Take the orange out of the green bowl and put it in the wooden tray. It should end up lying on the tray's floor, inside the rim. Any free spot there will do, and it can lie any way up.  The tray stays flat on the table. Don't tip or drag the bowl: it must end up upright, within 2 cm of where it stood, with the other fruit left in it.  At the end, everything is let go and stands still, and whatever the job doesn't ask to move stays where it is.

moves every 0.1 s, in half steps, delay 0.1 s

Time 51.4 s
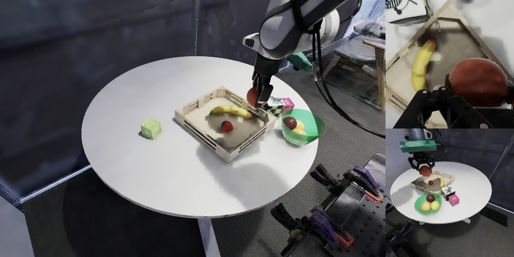C544 R553614400496600501499501400068e604480316

R348546545497486491490
R350554545497486491490
R367566543498488490490
R383574541498488490490
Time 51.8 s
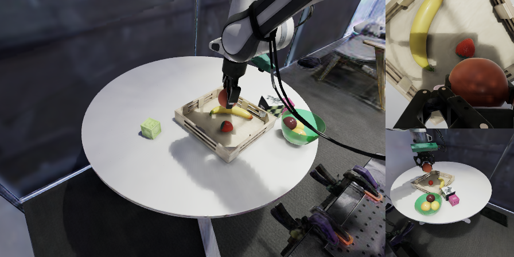C544 R529619404495600500509500400068e593490323

R416576537500492489490
R442576534500496489490
R472562527500500489490
R489548521500502489490
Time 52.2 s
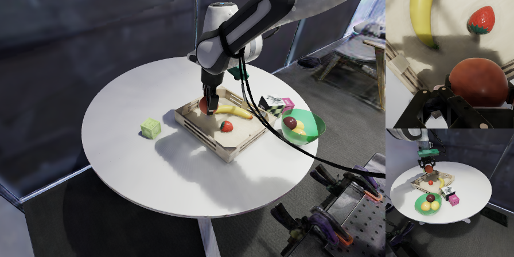C544 R515629406496600499514500401068e584502329

R500526517501502491490
R504510511501504491490
R508502510501504491490
R509498507501504491490
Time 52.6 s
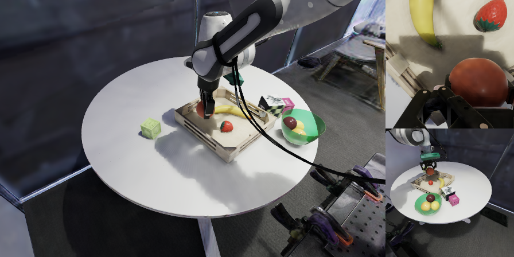C544 R513634408496600499514500401068e582507331

R511500507501502491490
R512500504501502491490
R510502503500502494490
R508502504
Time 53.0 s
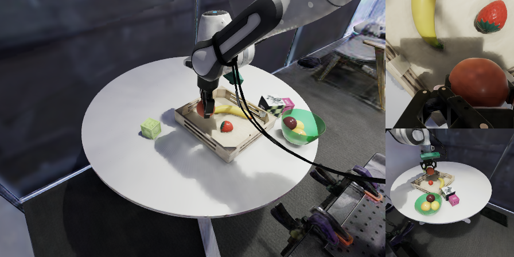C544 R514634408498600500514500401068e582507331

R505502502
hold
hold
hold
